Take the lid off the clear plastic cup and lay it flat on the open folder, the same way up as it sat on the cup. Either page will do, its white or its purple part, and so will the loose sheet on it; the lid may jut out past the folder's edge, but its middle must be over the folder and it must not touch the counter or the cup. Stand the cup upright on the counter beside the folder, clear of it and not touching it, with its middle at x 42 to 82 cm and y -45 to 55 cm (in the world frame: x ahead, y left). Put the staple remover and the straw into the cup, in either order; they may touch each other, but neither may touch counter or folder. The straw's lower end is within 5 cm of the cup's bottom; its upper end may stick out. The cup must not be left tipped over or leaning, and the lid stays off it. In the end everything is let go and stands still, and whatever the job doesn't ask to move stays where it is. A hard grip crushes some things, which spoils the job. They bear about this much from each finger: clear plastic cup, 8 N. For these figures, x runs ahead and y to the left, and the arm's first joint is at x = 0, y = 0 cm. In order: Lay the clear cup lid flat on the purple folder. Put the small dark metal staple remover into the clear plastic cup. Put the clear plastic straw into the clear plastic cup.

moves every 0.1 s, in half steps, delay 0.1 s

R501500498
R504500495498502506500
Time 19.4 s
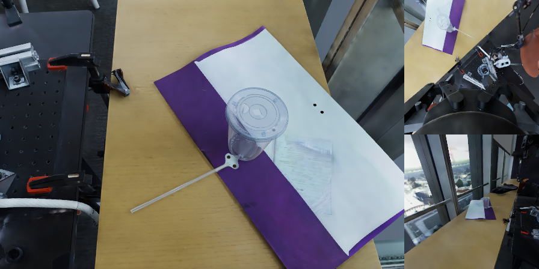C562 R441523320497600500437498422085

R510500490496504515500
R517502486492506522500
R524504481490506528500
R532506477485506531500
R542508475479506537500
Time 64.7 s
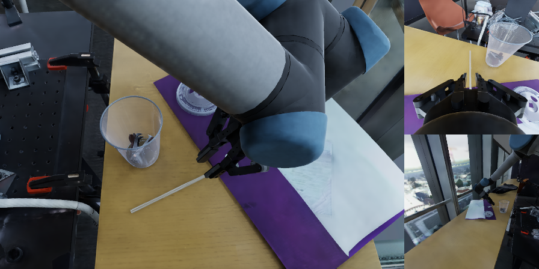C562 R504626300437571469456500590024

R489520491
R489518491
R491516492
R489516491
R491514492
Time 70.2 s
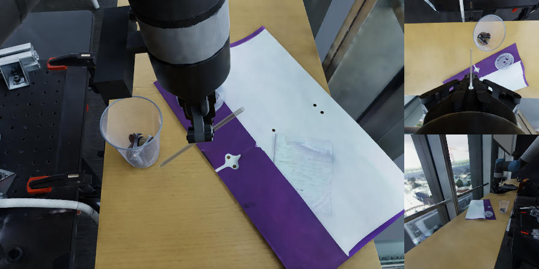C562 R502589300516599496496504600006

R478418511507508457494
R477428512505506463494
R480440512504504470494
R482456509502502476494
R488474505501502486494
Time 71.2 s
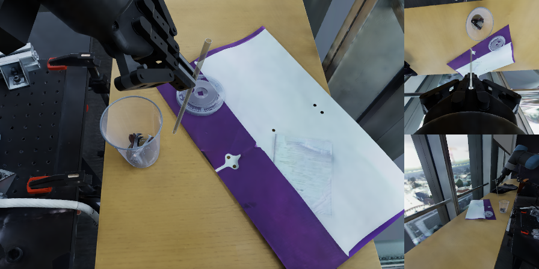C562 R496570303550586499502500600006

R489504507
R480504515
R473504520
R475502521
R475502521
R475502521
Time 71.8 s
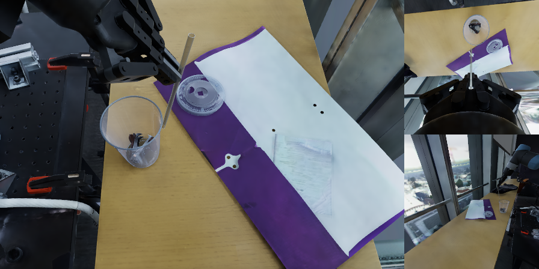C562 R492571306550586499502500600006

R475502521
R479502519
R479502519
R476504519
R474504522
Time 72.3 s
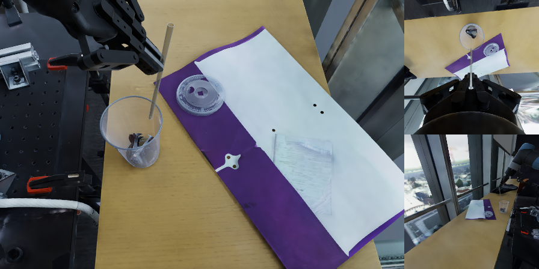C562 R486571310550586499502500600006

R476504519
R482506516
R484510513
R488514511
R491520511
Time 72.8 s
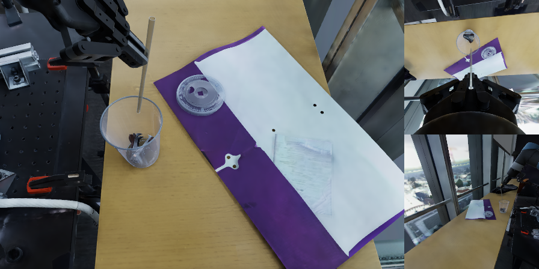C562 R482573314550586499502500600006

R495528506
R496532505
R499534502
R499536502
R499536502
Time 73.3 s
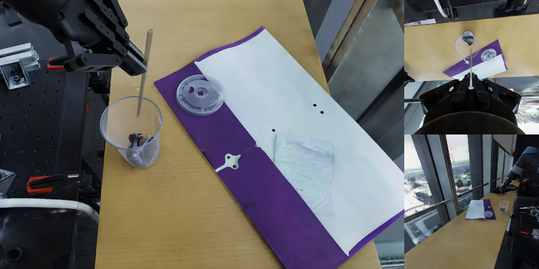C562 R481579314551586499502500600006

R499528502
R499526502
R499528502
R499534502
R499532502
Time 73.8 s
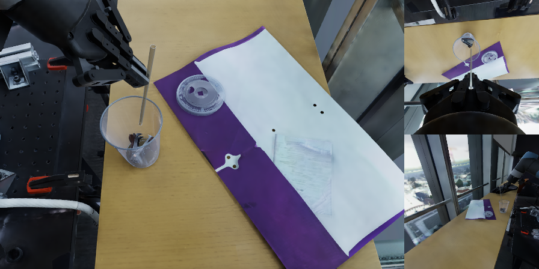C562 R481585315551586499502500600006

R499528502
R499524502
R499522502
R499522502
R499520502
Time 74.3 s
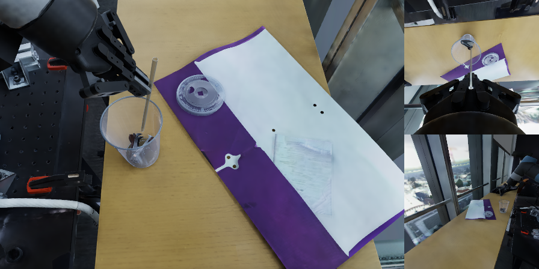C562 R481590315551586499502500600006

R500518503
R499516502
R499516502
R500514500
R502512501
